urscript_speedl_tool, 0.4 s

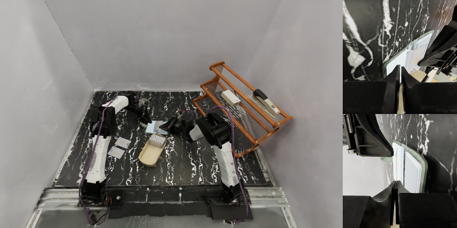R -55 787 513, -81 30 50, 32 95 -5, 1. L -134 792 562, 77 64 -1, 64 -77 0, 0. Camera 812, 1 79 62, 100 -1 0

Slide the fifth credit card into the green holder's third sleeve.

speedl(in_tool([-0.004, -0.001, 0.008, 0.00, 0.00, 0.00]), a=5) # right
rq_move(255) # right
speedl(in_tool([0.002, 0.000, 0.000, 0.00, 0.00, 0.00]), a=5) # left
rq_move(255) # left
